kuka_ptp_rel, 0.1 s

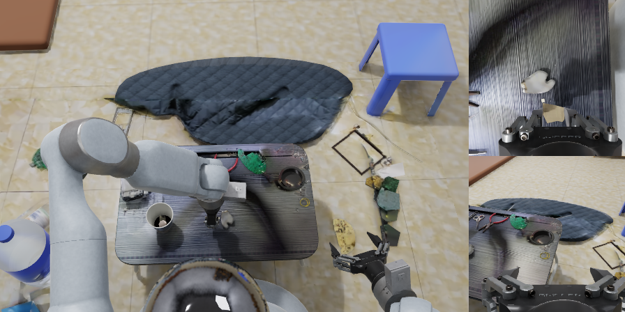R joints -120 74 72 135 20 -32 -36, 296 -335 450, 78 20 -59, 25 -97 0, 102. L joints -40 -86 113 -94 -83 36 16, 403 17 311, 0 0 -100, -100 7 0, 31. Camera -40 -24 1542, 47 -2 -88, -4 -100 0

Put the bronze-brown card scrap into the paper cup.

L: PTP_REL {A1 -2.67, A2 2.15, A3 0.39, A4 -1.93, A5 0.95, A6 -0.70, A7 1.86}
L: GRIP(26.3)
